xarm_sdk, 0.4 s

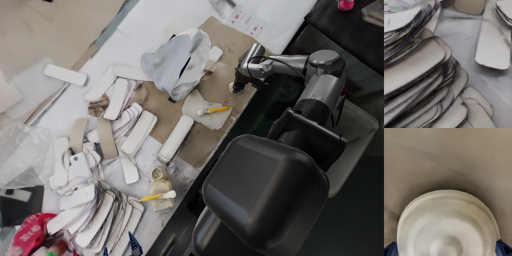R 224 -471 20, 0 0 -100, -29 96 0, 66. L 235 412 244, 75 -32 -59, -36 -93 4, 101. Camera 187 -4 1037, 9 -13 -99, -81 -58 0
right.set_servo_cartesian([223.5, -471.0, 19.6, -179.9, -0.1, -163.1])
right.set_gripper_position(555)
left.set_servo_cartesian([235.4, 411.7, 244.3, 175.9, -53.9, -17.9])
left.set_gripper_position(850)

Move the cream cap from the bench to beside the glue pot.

right.set_servo_cartesian([223.8, -471.1, 59.7, -179.9, -0.1, -163.1])
right.set_gripper_position(412)
